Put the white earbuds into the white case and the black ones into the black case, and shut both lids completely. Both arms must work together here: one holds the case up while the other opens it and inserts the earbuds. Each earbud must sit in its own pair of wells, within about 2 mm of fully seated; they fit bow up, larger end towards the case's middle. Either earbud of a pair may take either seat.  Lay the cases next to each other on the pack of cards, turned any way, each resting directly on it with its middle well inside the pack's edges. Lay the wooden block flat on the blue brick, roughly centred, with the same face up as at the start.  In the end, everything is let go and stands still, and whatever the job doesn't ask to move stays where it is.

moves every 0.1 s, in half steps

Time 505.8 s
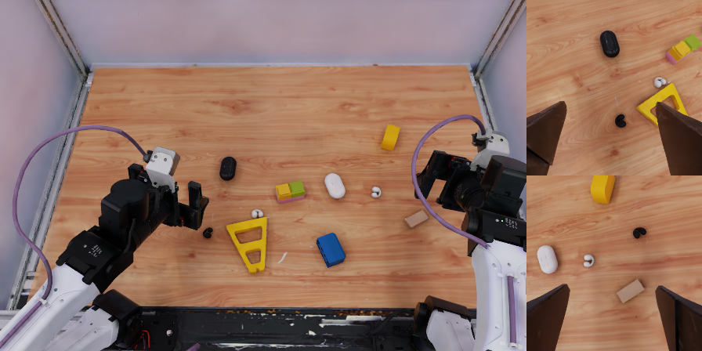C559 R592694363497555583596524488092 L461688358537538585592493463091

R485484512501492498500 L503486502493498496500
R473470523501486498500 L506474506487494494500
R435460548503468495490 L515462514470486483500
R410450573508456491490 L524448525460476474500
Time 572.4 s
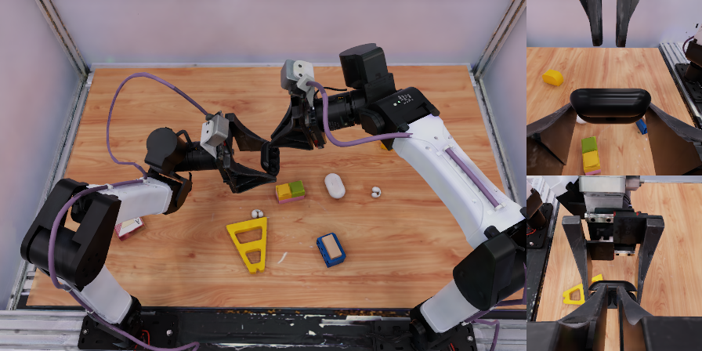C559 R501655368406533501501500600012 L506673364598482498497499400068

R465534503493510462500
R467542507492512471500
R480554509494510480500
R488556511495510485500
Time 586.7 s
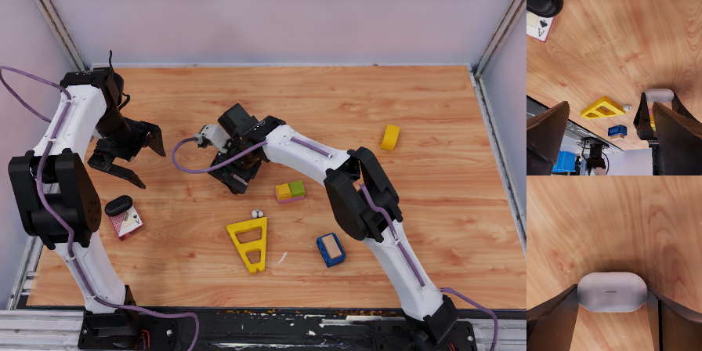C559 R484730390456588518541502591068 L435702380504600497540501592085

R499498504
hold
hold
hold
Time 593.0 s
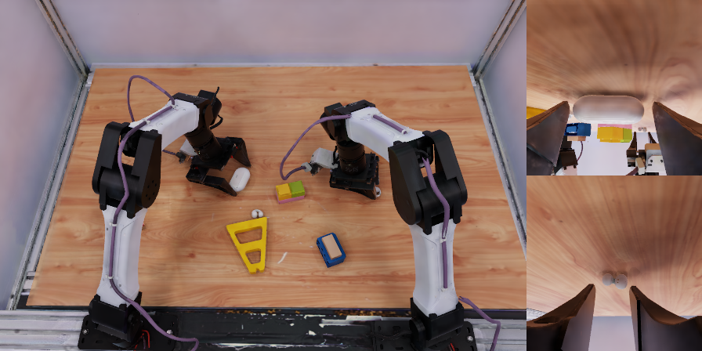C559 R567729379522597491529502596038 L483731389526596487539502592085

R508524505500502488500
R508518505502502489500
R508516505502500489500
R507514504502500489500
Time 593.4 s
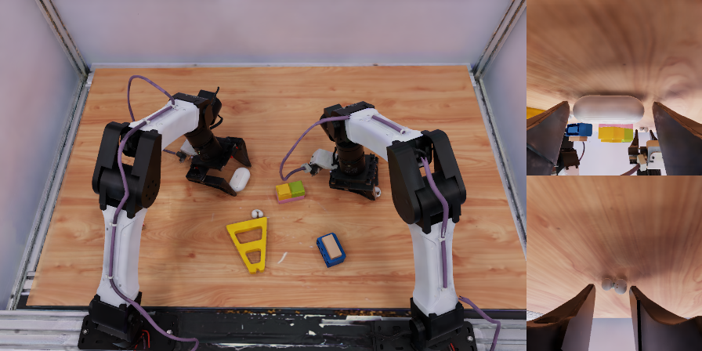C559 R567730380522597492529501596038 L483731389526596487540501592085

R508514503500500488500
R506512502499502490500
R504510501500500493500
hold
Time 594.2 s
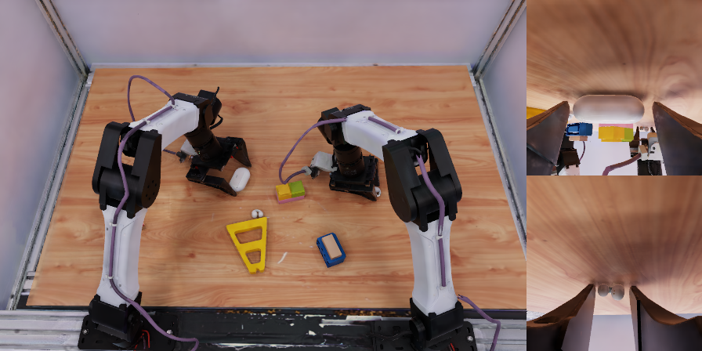C559 R568731380527596492530500595038 L483731388526596487540501592085

R498498499499500502463 L499498502501500498460
R500498500499500502463 L499498502501500498460
R498498499500500500475 L500498500500500500460
R498498499500500500476 L500498500500500500460
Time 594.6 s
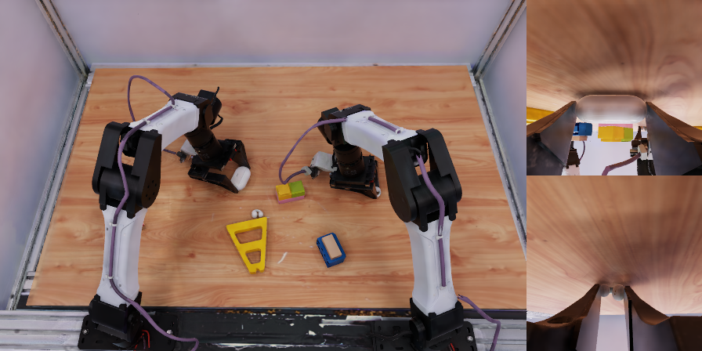C559 R568731380527596492530500595026 L483731389526596488540501592068

R500498500500500500476 L500498500500500500460
L500498500500500500460
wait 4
R500462500 L500462500
R500426500 L500426500
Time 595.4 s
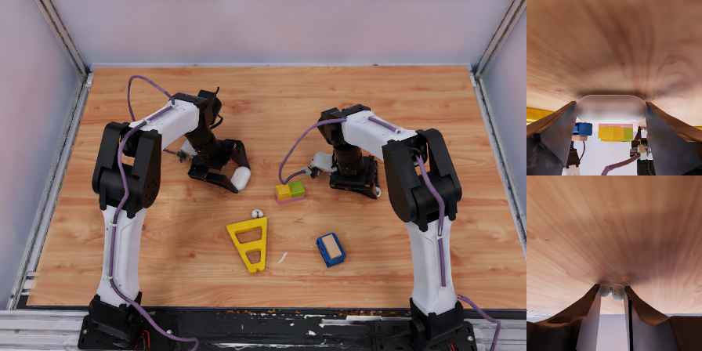C559 R568731380527596491530501596026 L483731388526596487540502592068

R500402500503506507490 L501398503502502497490
R499386504508510513490 L503376509509504494490
R502408501523528539490 L510382525534522481490
R501432503534546561490 L513400539554538468490
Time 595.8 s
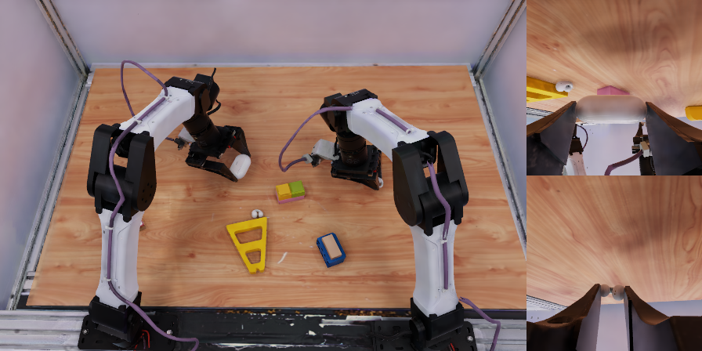C559 R568720380521598493534499594026 L484717390529595492544494589068

R501464513547560585490 L514434555578556460490
R494488527557564599490 L514462574598566456490
R479498543567556606490 L511484579610570459490
R468492560574546606490 L514486585621572462490
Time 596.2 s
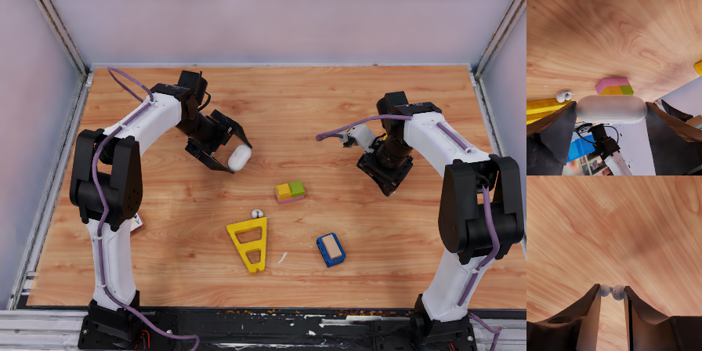C559 R574721375484598511565502576026 L485714394547587513562457566068

R465472568583534600490 L514478585631572468490
R467452572588526593490 L511464586637570472490
R473440559589514584490 L507454581643568479490
R480430549590506575490 L503446576647564483490
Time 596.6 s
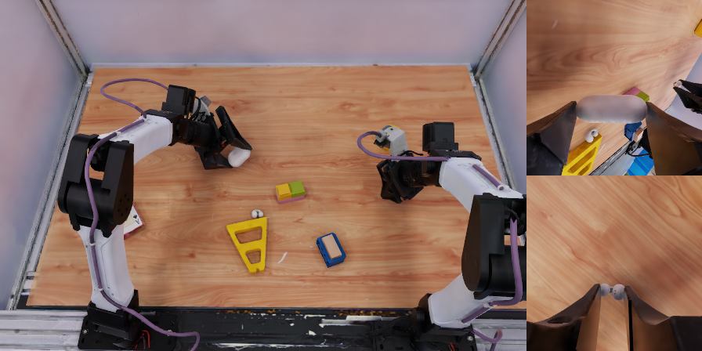C559 R573724376455578544577510563026 L485717399565568535568428515068

R483432534587498564490 L499444564648560489490
R485434519585492556490 L496442554649556495490
R483442511578486541490 L493436543649552499490
R485450509570484531490 L491432535651548503490
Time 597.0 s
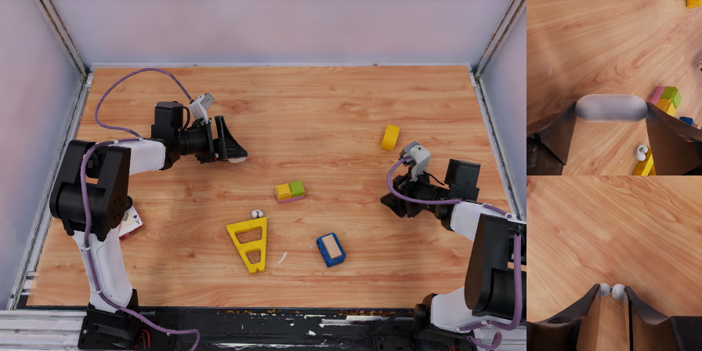C559 R572725373442551563578513561026 L483719400577544547563433459068

R486458515559484519490 L488432526647542505490
R488468518548484510490 L486432517646538507490
R492486519536486507490 L488442514632530507490
R494496517528488504490 L491454511620524506490
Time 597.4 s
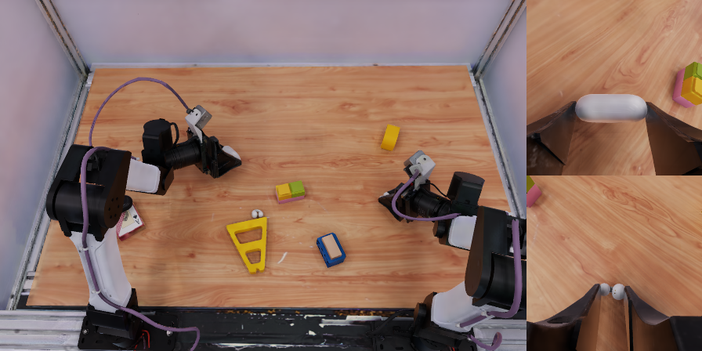C559 R571725375437537568575509565026 L480717399585519550553468422068

R496502514522492503490 L494480513592518505490
R495502511521492501490 L495506511567512503490
R496498509519494500490 L495516511545506501490
R496498507519492500490 L495514511533502500490
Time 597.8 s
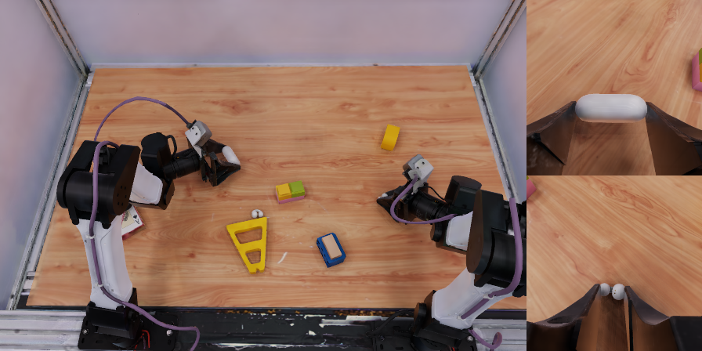C559 R571728376436534569574507566026 L480721399588509547548490413068

R496498502514494500490 L495510511524500499490
R496496499512494500490 L495512511520500499490
R497498498509496501490 L495514511517500499490
R498498496506496502490 L496516509516498498490
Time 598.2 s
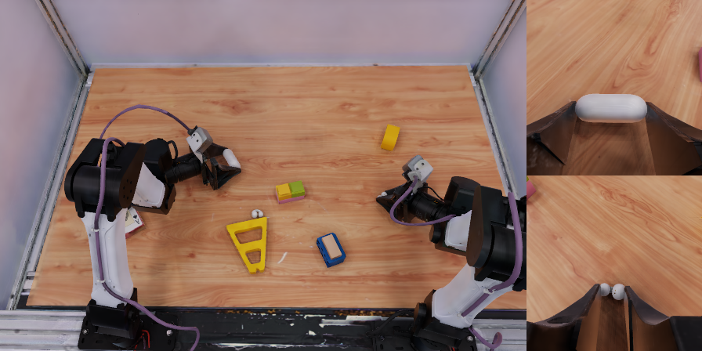C559 R571728377435532569574504567026 L480724399588507547547494412068

R498498496506496502490 L495508511513498499490
R498498496 L494496513514498497490
R498498496 L495494511511498498490
R498498496 L495494511511498498490
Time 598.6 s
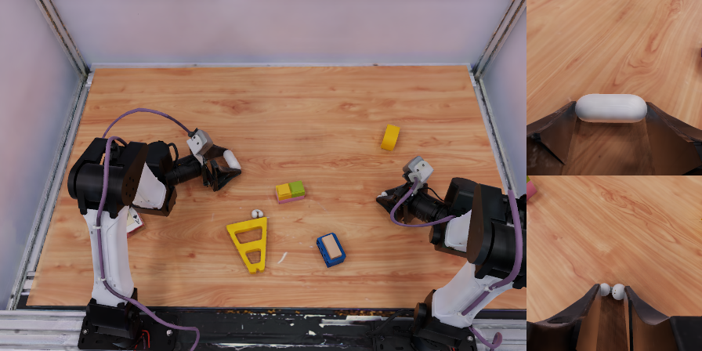C559 R571728377435531569573503568026 L480725399588506547547496412068

R498498496 L495496511510498499490
R497498498 L493496510510498499490
L493496510508498498490
L496494509507498500490
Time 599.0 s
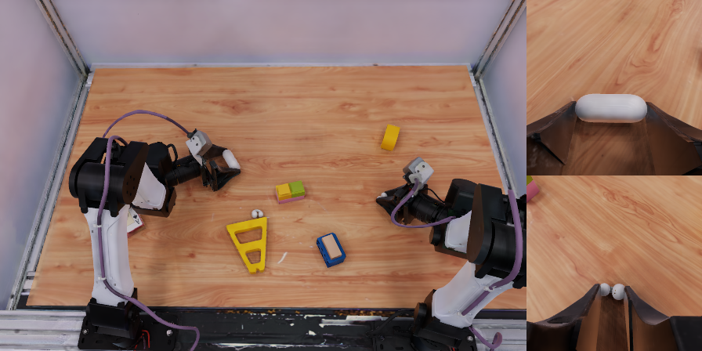C559 R570728376434530569573503568026 L480726399588504548548498412068

L498494506
L501494506
L501494506
L501496506
L502496504
L502496504
L501496503
L501496503
hold
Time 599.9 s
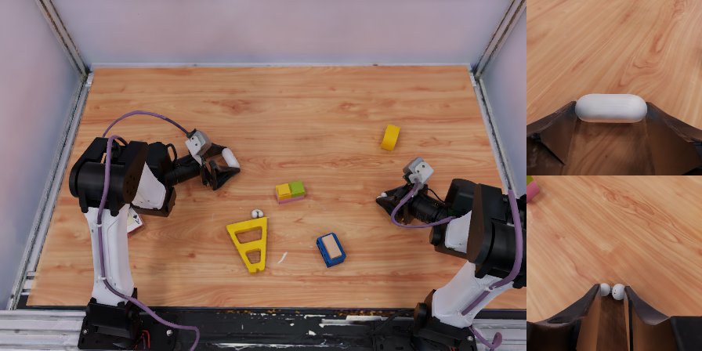C559 R570728376434530569573504568026 L479725400588504548548499412068

hold
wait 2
R502498501500500500518 L500498500500500500524
R502496501500500500518 L500498500500500500524
R502496501500500500517 L500496500500500500523
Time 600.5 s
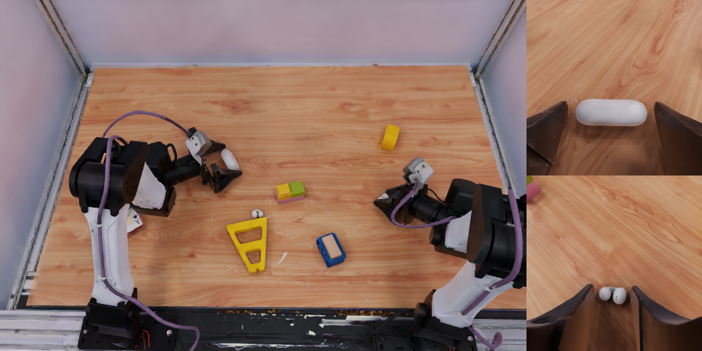C559 R570728376434530569573504569041 L479725400588504548548499412089

hold
R501460503
R501422503
R495396508504498501500 L500460500
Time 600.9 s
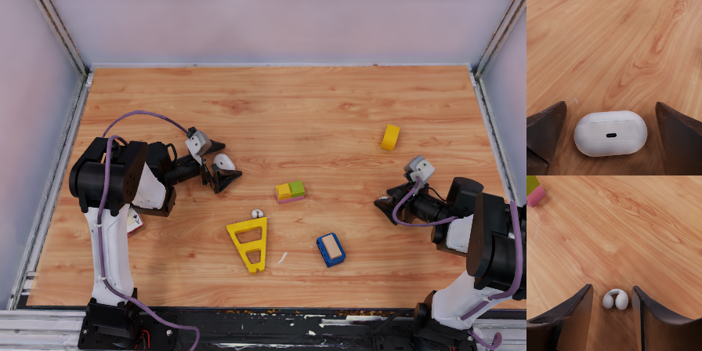C559 R570723376434530569573504568042 L479725400588504548548499412091

R488388514508496503500 L500422500
R459400512502486511491 L501400503
R431410507498476518491 L502402504497498501500
R399394508504462524482 L505452515483494508500
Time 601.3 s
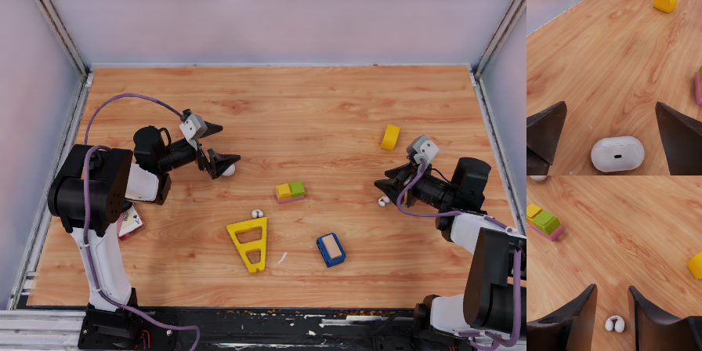C559 R564707379428524565567502574033 L480707402588500548548504412091

R385378508509454527488 L508496529470492514500
R372370498512448529481 L509526544461486523500
R366366489515444529488 L514544548456484531500
R364374474513440528481 L514556538453484539500
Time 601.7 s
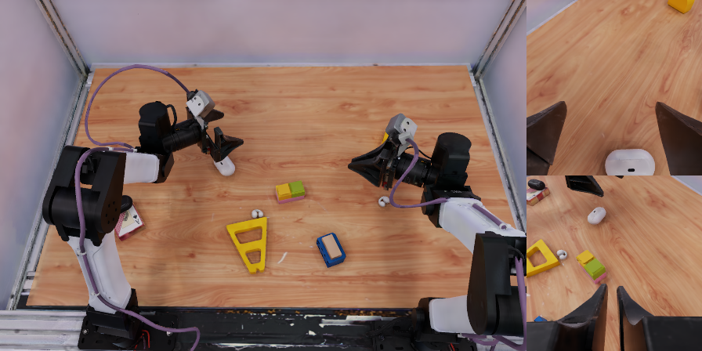C559 R543690378410511543544506590009 L482704410584513552553499415091

R364382464511438524488 L509562530452484545500
R375400457509440520494 L501572510451488554500
R387414453506446516500 L493580496447490559500
R410436463506460513500 L484590473446494565495
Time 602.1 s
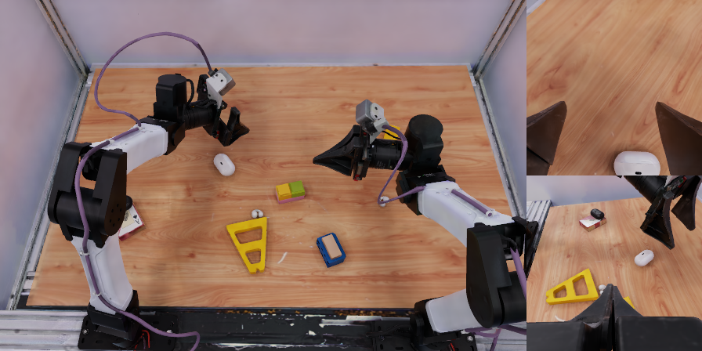C559 R522677371401500512512505599000 L484703416576537554558500419090

R426452471503472509500 L476600456442498570495
R456468490503486507500 L465604432439502575495
R477476502504496505500 L456598417439508579500
R492482512 L451586403443514577500
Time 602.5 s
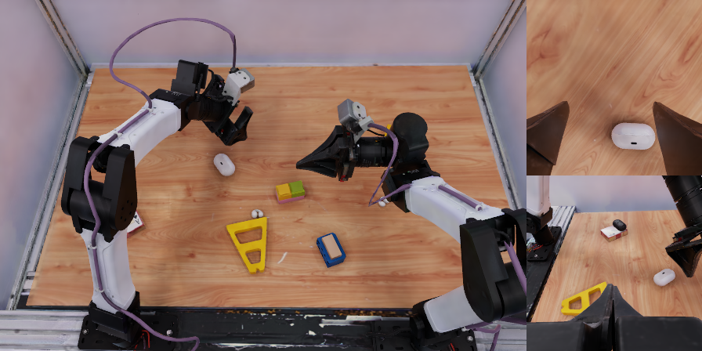C559 R515673366400498501501505600000 L483708412560568543557502418085

R496486514503504502500 L445576397444518575500
R496488517503506502500 L445582402450518565500
R496490517502506501500 L449588414456516557500
R497492515 L459578435465510539500
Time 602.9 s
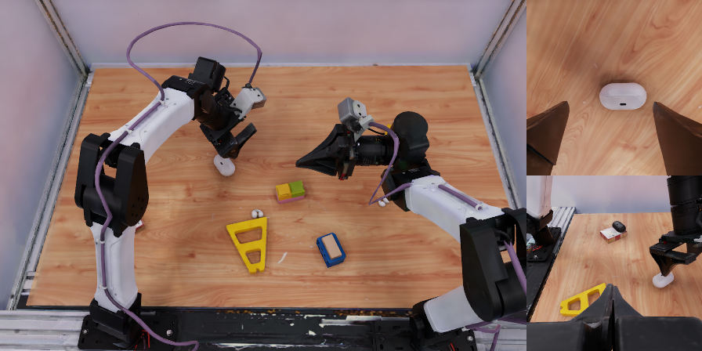C559 R515672367400497501501504600000 L477713402540588526550503413085

R497494512 L471562457474506526500
R499498509 L483540475484504513500
R498500506 L491528485488502507500
R499502504 L496528488490502505500
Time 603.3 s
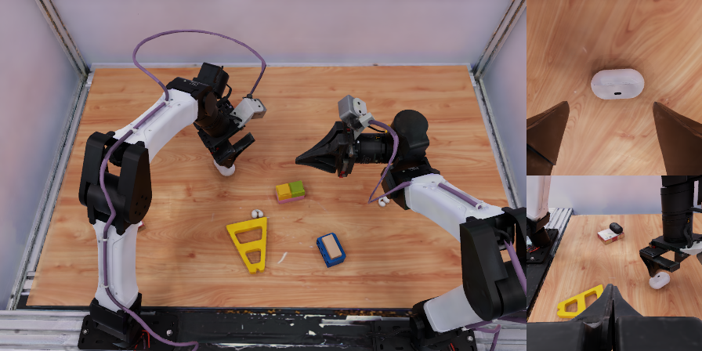C559 R514671368400497502502503600000 L475716399535591521548502412085

L498526489490502505500
L498526489491500503500
L498522492493500503500
L500512493
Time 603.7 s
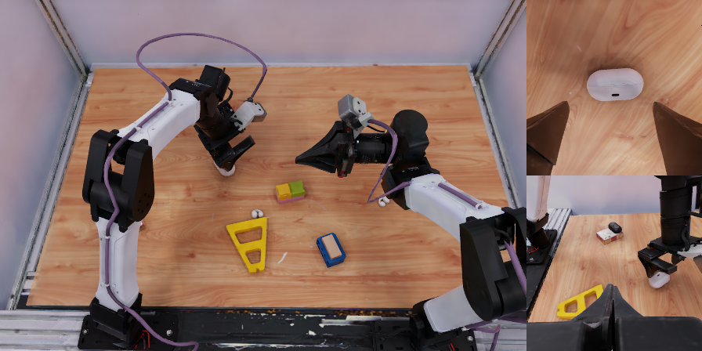C559 R514672368400497503503504600000 L474719398533593518548500412085

L501504496
L501504496
L501504496
L501504496
L501504496
L499504497
L498504496
L498504496
L499504497
hold
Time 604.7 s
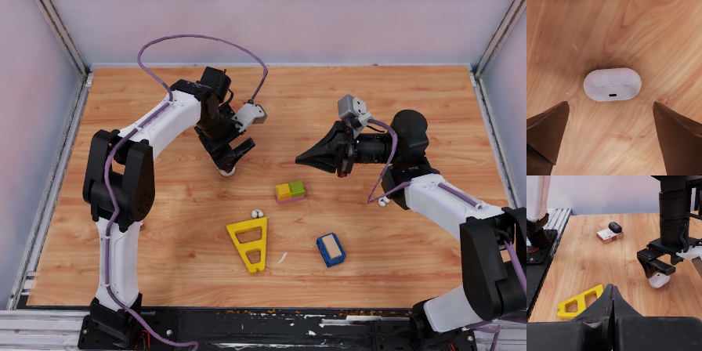C559 R514672368400497503503505600000 L474720397533593517548499412085

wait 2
L500512500500492500500
L501526498500484500500
L501534498501484498500
L504532505504488498500
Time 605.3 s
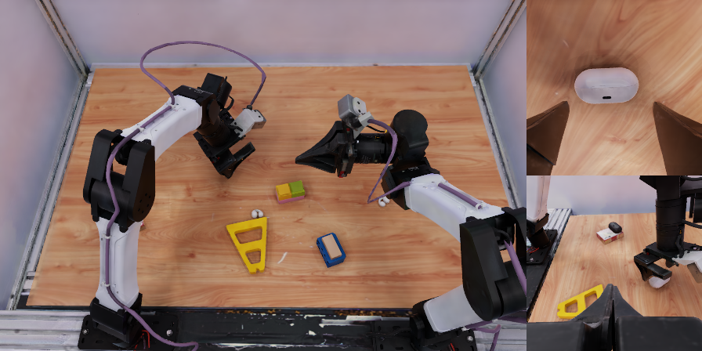C559 R514672368400497503503505600000 L474724395531594516552497414085

L507522514507492497500
L509510520508496495500
L508512517507496497500
L507516512
